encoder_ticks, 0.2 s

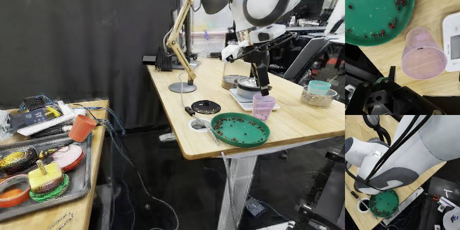R joints 3 10 -11 -131 -15 125 146, 442 -109 110, -29 -20 -93, 58 -82 0, 89. Camera 206 525 350, 65 -59 -49, -67 -74 -1
2087,2163,1922,553,1876,3466,3713,89

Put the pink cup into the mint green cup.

2087,2158,1918,539,1877,3485,3714,89
